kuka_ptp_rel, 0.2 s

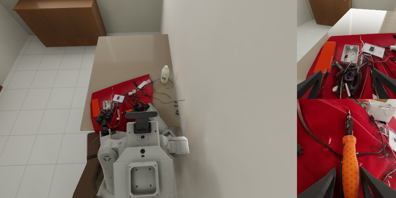R joints -9 -7 30 81 30 11 61, 493 138 26, 4 85 -53, 91 19 37, 43. L joints -36 3 20 -131 15 27 -3, 397 399 195, 91 24 -33, 26 -97 0, 89. Camera -125 -31 1489, 46 -2 -89, -6 -100 -1

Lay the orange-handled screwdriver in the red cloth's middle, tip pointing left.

R: PTP_REL {A1 0.07, A2 -0.05, A3 0.01, A4 -0.01, A5 0.02, A6 0.16, A7 -0.06}
R: GRIP(47.4)
